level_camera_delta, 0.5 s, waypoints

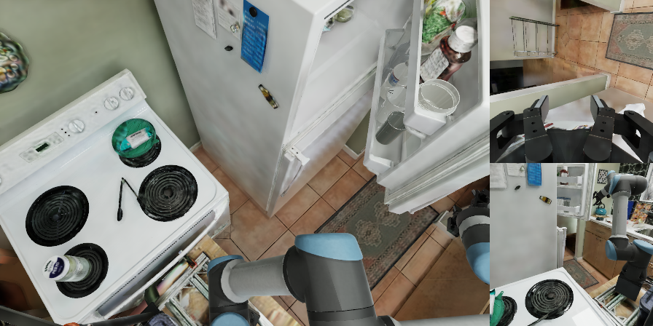R 591 709 193, 49 64 59, -42 76 -49, 51. Camera 1099, 0 92 40, 100 0 0

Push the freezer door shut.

R474498520500492499449
